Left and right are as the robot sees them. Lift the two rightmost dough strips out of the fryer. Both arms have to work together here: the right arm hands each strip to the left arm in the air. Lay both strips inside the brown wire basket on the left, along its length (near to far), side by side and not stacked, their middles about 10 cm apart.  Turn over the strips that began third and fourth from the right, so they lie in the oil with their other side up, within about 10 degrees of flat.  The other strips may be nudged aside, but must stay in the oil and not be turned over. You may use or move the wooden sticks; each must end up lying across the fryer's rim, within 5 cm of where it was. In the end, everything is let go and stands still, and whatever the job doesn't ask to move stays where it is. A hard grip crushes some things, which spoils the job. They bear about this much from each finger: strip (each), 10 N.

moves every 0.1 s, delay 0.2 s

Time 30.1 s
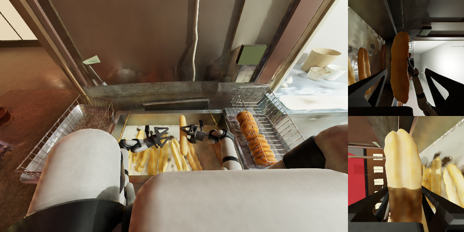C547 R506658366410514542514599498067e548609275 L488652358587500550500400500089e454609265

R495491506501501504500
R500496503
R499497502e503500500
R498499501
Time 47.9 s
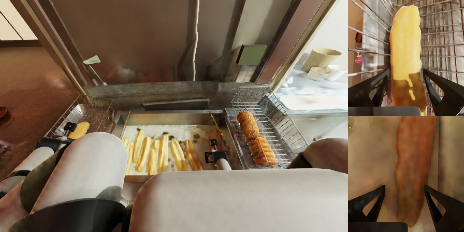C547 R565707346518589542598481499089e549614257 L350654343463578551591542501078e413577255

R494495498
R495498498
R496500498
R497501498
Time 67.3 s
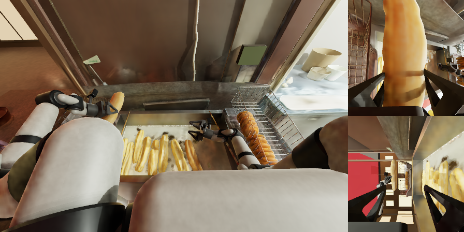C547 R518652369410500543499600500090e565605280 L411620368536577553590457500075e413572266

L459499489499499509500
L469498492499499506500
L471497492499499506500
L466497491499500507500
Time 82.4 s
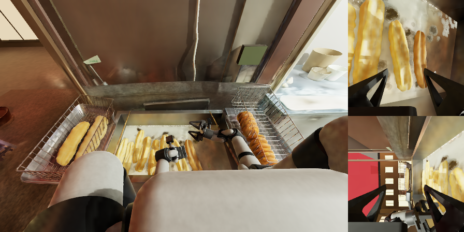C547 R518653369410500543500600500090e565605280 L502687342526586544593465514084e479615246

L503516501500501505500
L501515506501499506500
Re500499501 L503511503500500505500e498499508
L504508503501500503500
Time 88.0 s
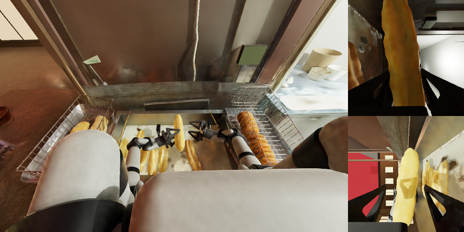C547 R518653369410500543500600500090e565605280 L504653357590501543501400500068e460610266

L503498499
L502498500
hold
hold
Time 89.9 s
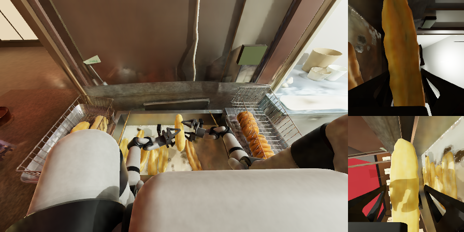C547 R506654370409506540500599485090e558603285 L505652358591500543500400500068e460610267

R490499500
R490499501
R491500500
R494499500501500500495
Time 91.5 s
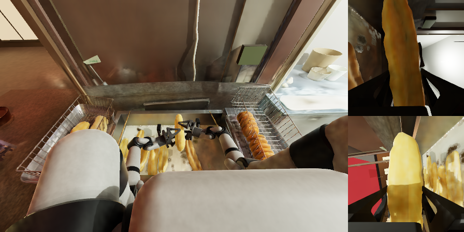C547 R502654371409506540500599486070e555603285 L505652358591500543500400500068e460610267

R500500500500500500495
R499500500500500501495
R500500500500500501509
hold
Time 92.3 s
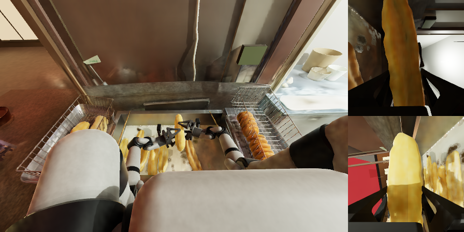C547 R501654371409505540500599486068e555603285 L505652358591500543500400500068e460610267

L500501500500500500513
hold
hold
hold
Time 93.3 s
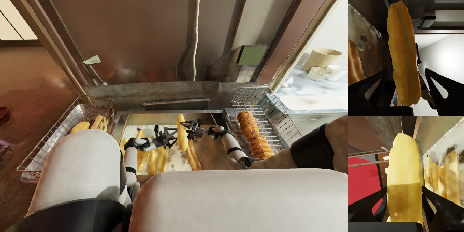C547 R506654370408506540501599487068e558603285 L500652356591499542499400500088e457608267

R512511493502498486500 L479493534503500502500
R515517489502498482500 L481496532
R513517487501497481500 L488497520
R512517487501496481500 L496495510
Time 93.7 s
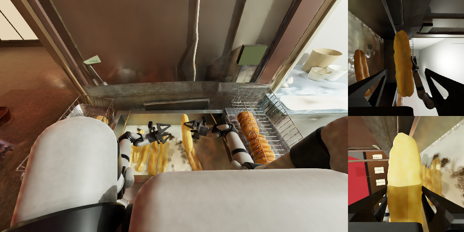C547 R513656370410521539520598492068e560605281 L490653365590499543499400501088e451601279

R513515489502497481500 L502497503
R514515490503497480500 L503501500
R514516489502497481500 L503502499
R514516489502497481500 L503501500
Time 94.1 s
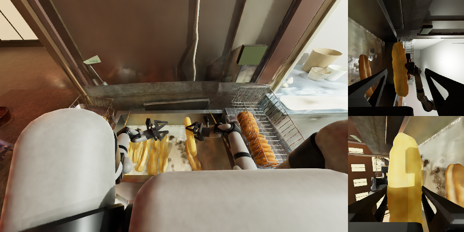C547 R518661367418543537545589497068e561608275 L487652369591500543501400500088e450595287

R516515491503497480500 L502501499
R515515491503497481500
R515515491503498481500
R516515491503498480500
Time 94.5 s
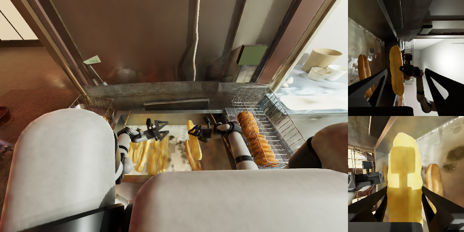C547 R524667364430562535567574503068e562610271 L487652369591500542500400500088e450595286

R514514490502497481500
R515514491502497481500
R518516490503498481500
R519517489504498481500
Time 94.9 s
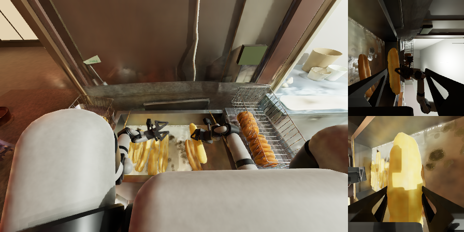C547 R529671361445576535583556508068e564611268 L487652369591500542500400500088e450595286

R521520486503497481500
R521521486502497481500
R522520487503498480500
R521519488503498480500
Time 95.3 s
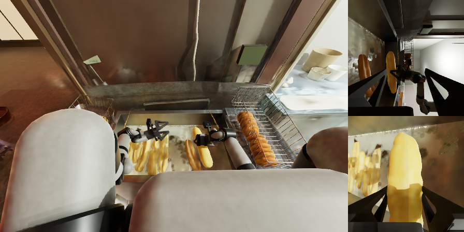C547 R537678357468587538595529515068e567611263 L487652369591500542500400499088e450595286

R520520485503497481500
R521519487503497481500
R521522486502497480500e489505488
R518522487502497481500e483506489
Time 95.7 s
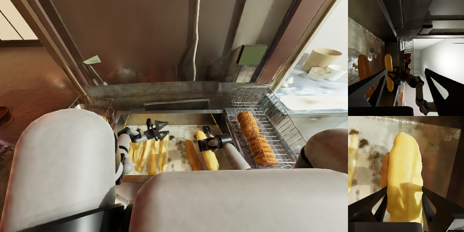C547 R545684354491590543598501519068e568611260 L487652369591500542500400499088e450595286

R506528491501499490500
R506531496501500494500
R505522499501500497500
R503514505e485502505
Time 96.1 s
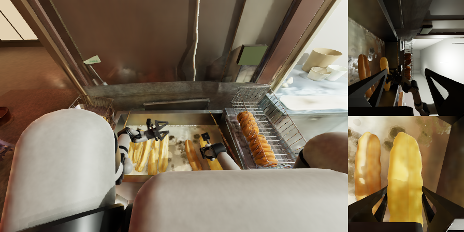C547 R552696349508589544595480523068e564613258 L487652369591500542500400499088e450595286

R502512509e482502507
R497514505
R496514500
R500508500
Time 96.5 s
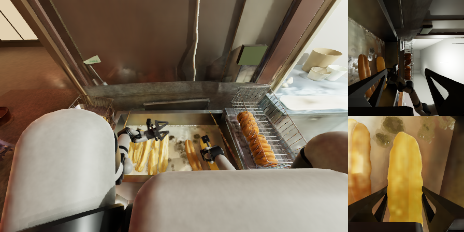C547 R555701351511588546595476522068e560613260 L487652369591500542500400499088e450595286

R502503504
R501503506e489501503
R501505505e488500504
R498507500
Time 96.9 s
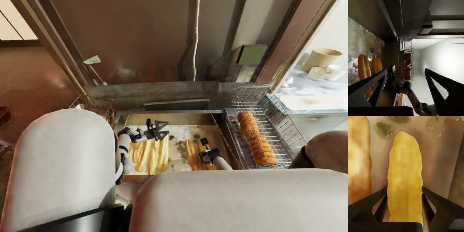C547 R553707350510589545595477523068e558613262 L487652369591500542500400499088e450595286

R497509497
R501507499
R501502501
R500498504
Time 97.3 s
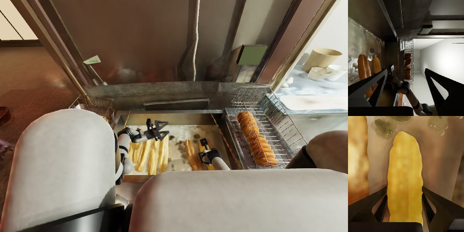C547 R553710349510589545595478523068e555613263 L487652369591500542500400499088e450595286

R501498503501501500516
R501499502500501500516
R501499501500501499510
hold
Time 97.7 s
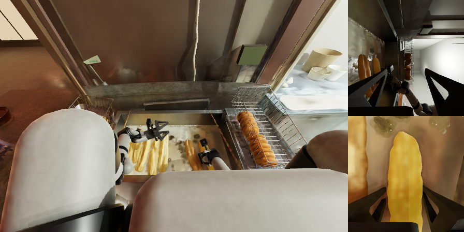C547 R553710350510589545595478523078e555613264 L487652369591500542500400499088e450595286

hold
R502501499
hold
hold
hold
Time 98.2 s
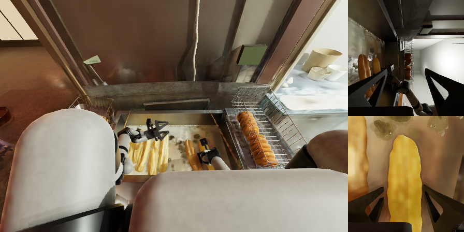C547 R553710350510589545595478522084e555613264 L487652369591500542500400499088e450595286

hold
R500488500
R500476499
R498464500
R496461496
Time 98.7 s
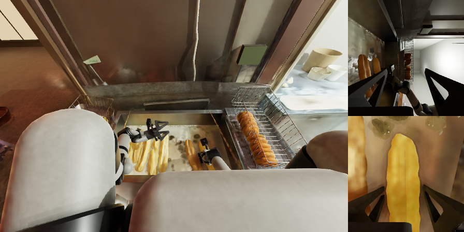C547 R554709350511589544595477522084e555613263 L487652369591500542500400499088e450595286

R487472490499499506500
R478483487498499510500
R468494482496498515500
R462498480496498518500
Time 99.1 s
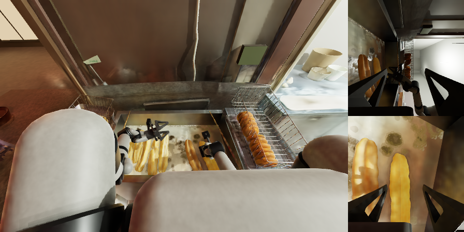C547 R552691352510588547595479521084e558614255 L487652369591500542500400499088e450595286

R475500487497499512500e493502488
R478501488497499510500e492502491
R475500489498499511500
R476499489498500511500
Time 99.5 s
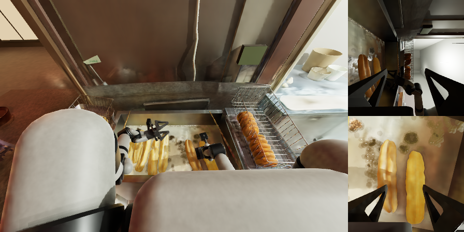C547 R543690347494590543597495522084e557615251 L487652369591500542500400499088e450595286

R480500491498500509500
R483500493499500508500
R484499494499500507500
R486499494499500506500
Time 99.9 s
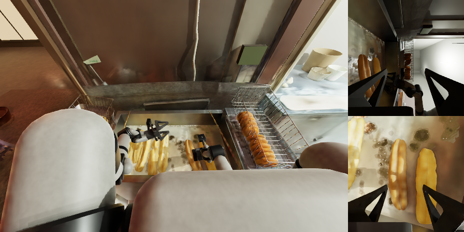C547 R535690343484590541597507523084e555615248 L487652369591500542500400499088e450595286

R487499495499499506500
R487499495499499506500
R487499495499499506500
R487499494499500506500
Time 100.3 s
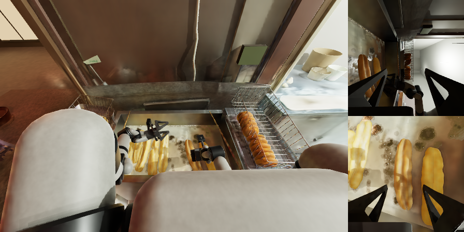C547 R532689342479589540597513522084e554615247 L487652369591500542500400499088e450595286

R489499495499500505500
R492500496499499503500
R495500498
R495500498
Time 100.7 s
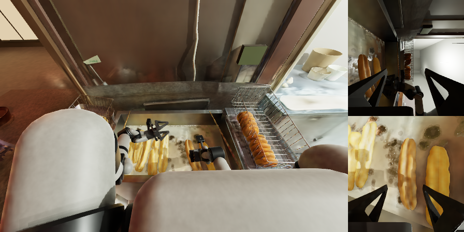C547 R530689341475588540596517522084e554615246 L487652369591500542500400499088e450595286

R495500498
R495500498
R497500498
R498500499
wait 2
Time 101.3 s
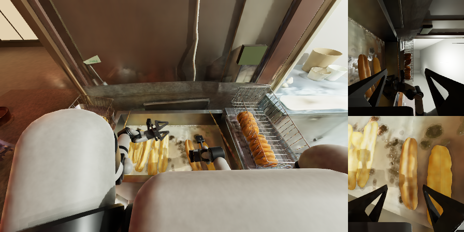C547 R529689340474588539596519522084e554615246 L487652369591500542500400499088e450595286

R498510501500500497500
R496521502500500494500
R495530504500500492500
R497527507501499492500
R499516510502499494500
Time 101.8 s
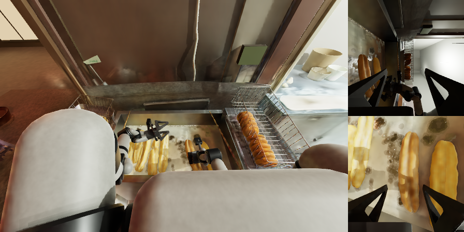C547 R528694339476589538596517522084e553615247 L487652369591500542500400499088e450595286

R500512509502500496500
R501513507
R503513505
R506508505
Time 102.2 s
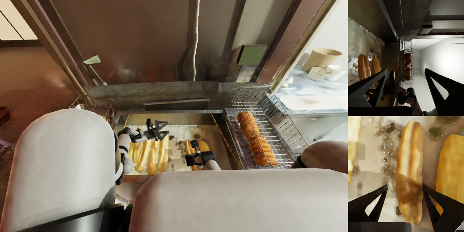C547 R526703340481591538597510524084e550615253 L487652369591500542500400499088e450595286

R503507503
R501507503
R503507504
R503506505
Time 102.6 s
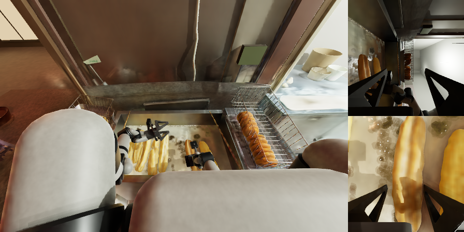C547 R526708341482591538597510524084e549614256 L487652369591500542500400499088e450595286

R503506505
R503505505
R503503505501501499495
R504500505501501499495
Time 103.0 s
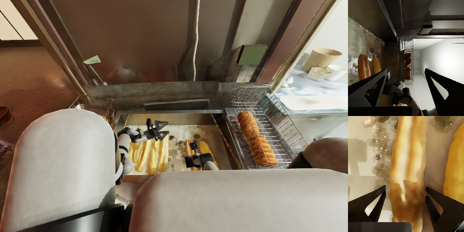C547 R526711341482591538597510524084e548614257 L487652369591500542500400499088e450595286

R503499505501500499495
R503499504501500499495
R503499504501500499495
R503499503501500499495
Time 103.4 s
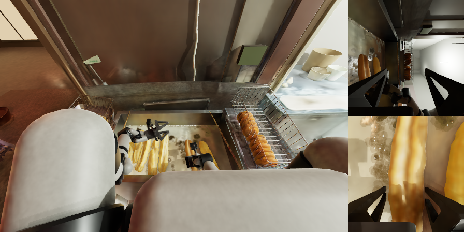C547 R526711341482591538597510523077e548614258 L487652369591500542500400499088e450595286

R503499503501500499495
R502499502501500499495
R501499502501500500495
R500500501500500500495
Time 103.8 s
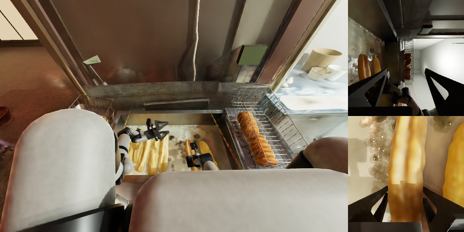C547 R526711342482591538597509524069e548614259 L487652369591500542500400499088e450595286

R501500500500500500495
R500500500500500500495
R500500499500500500509
R500486501499501503500
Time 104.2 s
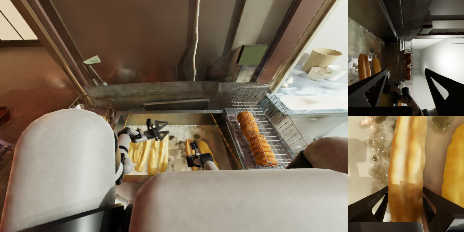C547 R526711342483591539597509524068e548614258 L487652369591500542500400499088e450595286

R499473503499501506500
R496461507500501510500
R491458505499500512500
R488465502498501516500
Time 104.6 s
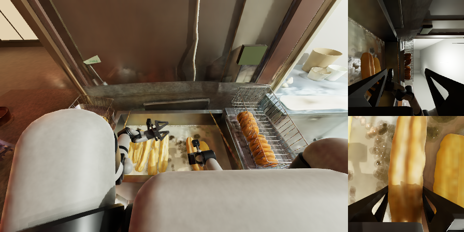C547 R528706343481590538597511522068e549614256 L487652369591500542500400499088e450595286

R485472501498501519500
R485475501497502520500
R487474502497503519500
R484472505498502519500
